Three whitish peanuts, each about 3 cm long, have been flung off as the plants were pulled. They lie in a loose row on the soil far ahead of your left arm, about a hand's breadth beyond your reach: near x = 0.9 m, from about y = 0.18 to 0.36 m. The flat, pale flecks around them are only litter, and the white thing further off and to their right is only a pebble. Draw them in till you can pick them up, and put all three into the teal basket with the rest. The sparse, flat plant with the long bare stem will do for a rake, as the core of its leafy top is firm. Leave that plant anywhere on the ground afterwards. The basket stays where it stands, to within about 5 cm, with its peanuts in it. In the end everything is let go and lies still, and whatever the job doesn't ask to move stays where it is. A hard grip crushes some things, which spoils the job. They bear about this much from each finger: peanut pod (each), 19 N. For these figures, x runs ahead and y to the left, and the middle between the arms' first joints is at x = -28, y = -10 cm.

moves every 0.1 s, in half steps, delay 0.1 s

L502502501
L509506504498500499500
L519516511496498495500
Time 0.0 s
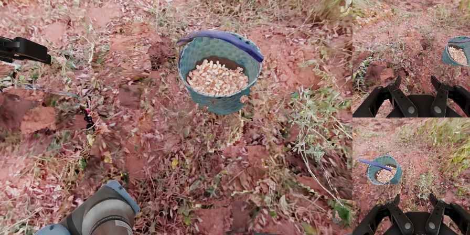C561 R592586319502586551600501494088 L412587334505587549600500491087

L533526516493498492500
L548538525488496489500
L566550531485494487500
L583562536482494487500
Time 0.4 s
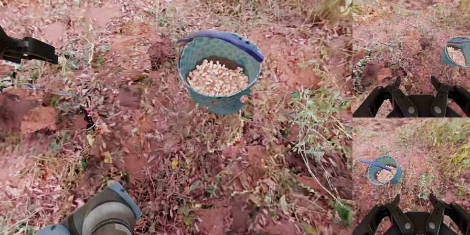C561 R592586319502586551600501494088 L416590336507588546600496492087

L603574538479492487500
L622586537477492488500
L641596534474490488500
L660606528473488490500
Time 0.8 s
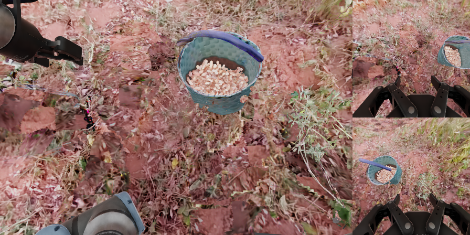C561 R592586319502586551600501494088 L429599341511592538599490496087

L678614521473488493500
L695620509474486496500
L708626494474486498500
L719632475476484502500
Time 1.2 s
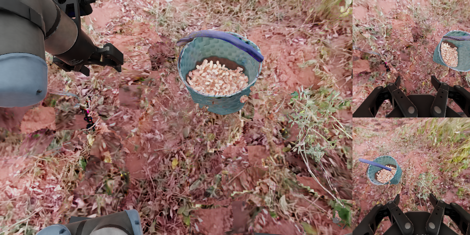C561 R592586319502586551600501494088 L450613343513595528599486502087

L725634454478484506500
L672604458485488507500
L673604443487488508500
L675608427490488510500
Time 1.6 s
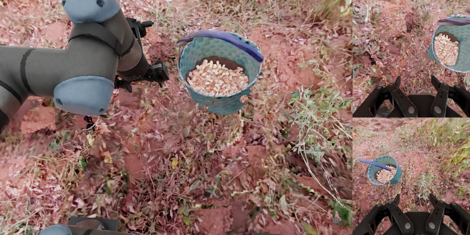C561 R592586319502586551600501494088 L475627339509597521599489509087

L687616407492486511500
L695624385493486512500
L650596404496490509500
L642596394500490510500
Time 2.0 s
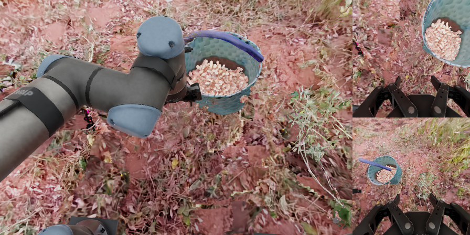C561 R592586319502586551600501494088 L497641328504598517599494515087

L635596383503490510500
L636600369505490511500
L631600358506490509500
L619596354507490508500
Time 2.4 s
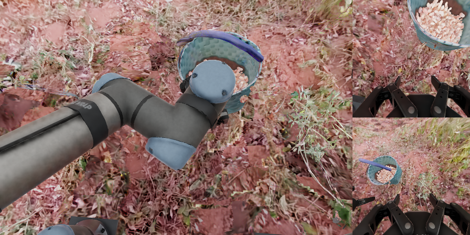C561 R592586319502586551600501494088 L513652314499598518598497519087

L603588360507490508500
L585578371508492506500
L568566386508494506500
L552554409508494503500
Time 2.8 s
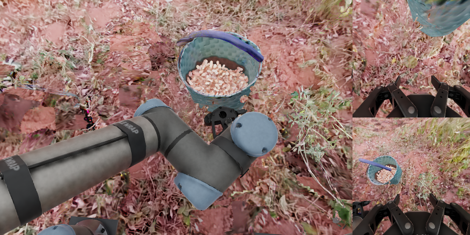C561 R592586319502586551600501494088 L525662297496598521597500522087

L537538433506496502500
L522526457
L512514477
L507508488
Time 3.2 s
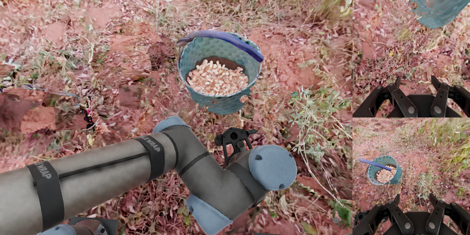C561 R592586319502586551600501494088 L529667290494597523597500524087

L502504494
L501502498
L501502498
hold
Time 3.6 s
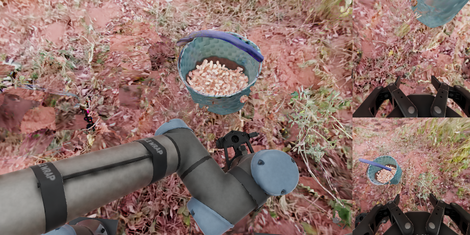C561 R592586319502586551600501494088 L530667289494597523597500524087

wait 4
L506498502
L525496506
L557492514498496499500
L595488520498494499500
L634486524497490498500
L668486524497488498500
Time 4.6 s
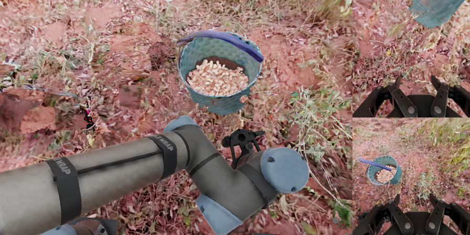C561 R592586319502586551600501494088 L537666291494597523597500526087

L698490521495486496500
L720498515494484498500
L734508505494482498500
L741520493494482498500
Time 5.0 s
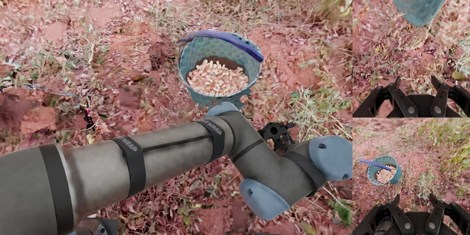C561 R592586319502586551600501494088 L561665294494598521595499531087

L740532480494482498500
L732542467494482498500
L716552455494482498500
L697556448496482499500
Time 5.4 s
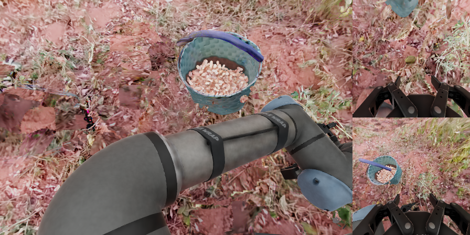C561 R592586319502586551600501494088 L590669291493598518592499539087

L670558444496484499500
L642556445497486500500
L613548451497488500500
L580538462497492500500
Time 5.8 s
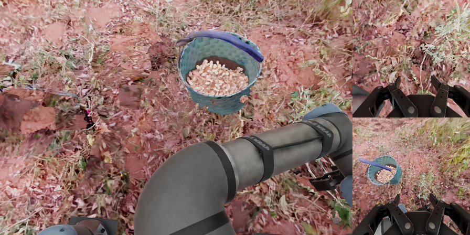C561 R592586319502586551600501494088 L610676285492598516589500545087

L549524474
L529514484
L514508491
L506504495
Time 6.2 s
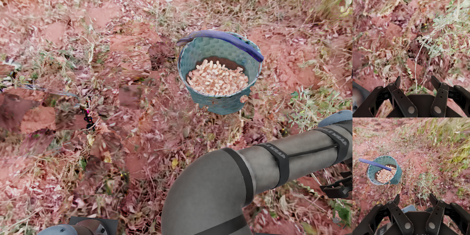C561 R592586319502586551600501494088 L616679282492598515589500547087

L502502497
hold
hold
hold
L500510503500500500460
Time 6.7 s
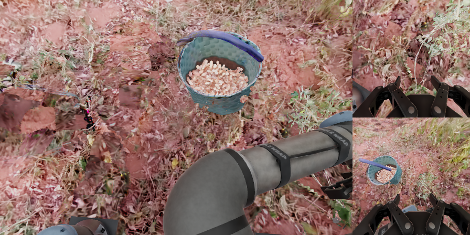C561 R592586319502586551600501494088 L616679282492599515588500547087

L500522507500502500460
L500534510500502500460
L501542513
L498544516500504500460
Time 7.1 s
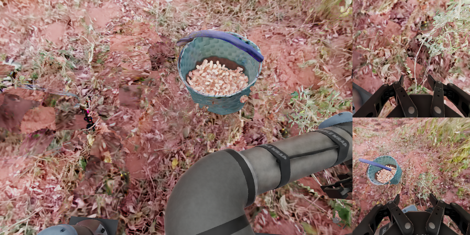C561 R592586319502586551600501494088 L617682282492599515589500546057

L498544516500504500473
L498536513500504500482
L497534510500502500482
L497532510
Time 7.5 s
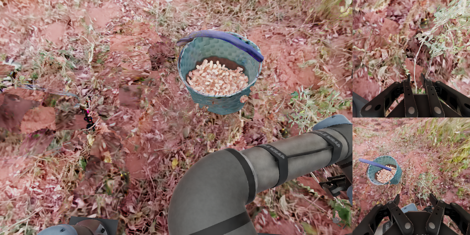C561 R592586319502586551600501494088 L616686283492599515589500545030

L497530508
L497530508
L497528508
L497526508
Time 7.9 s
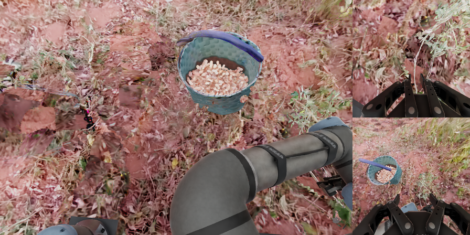C561 R592586319502586551600501494088 L616690284492599515589500545029

L497522508
L497520508
L496518505
L496516505
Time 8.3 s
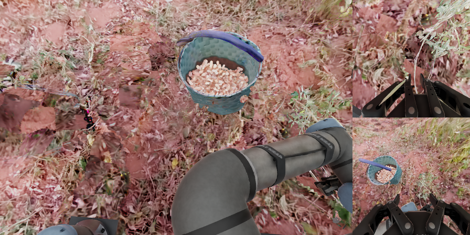C561 R592586319502586551600501494088 L616692284492599515589500545029

L496516505
L498514506
L498514506
L498512506
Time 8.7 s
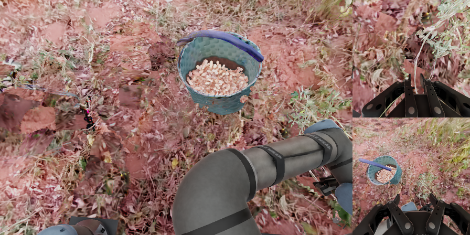C561 R592586319502586551600501494088 L616694285492599515589500545029

L498512506
L498508503
L498508503
L498508503
